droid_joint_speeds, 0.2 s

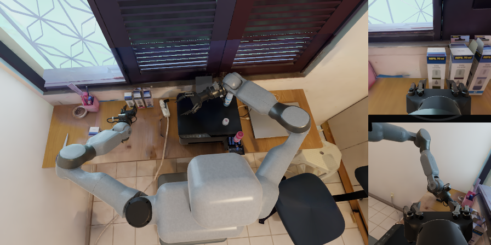R joints 46 51 -93 77 83 23 -66, 486 44 335, -25 91 -34, 91 34 24, 75. L joints 145 34 -72 -88 -108 -14 -24, 662 370 83, 86 1 -50, 1 -100 0, 55. Camera 4 51 1284, 39 -3 -92, -8 -100 0

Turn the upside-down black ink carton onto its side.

[0.00, 0.00, 0.00, 0.00, 0.00, 0.00, 0.00, 0.15, -0.14, -0.20, 0.08, -0.27, 0.12, 0.02, -0.10, 0.39]
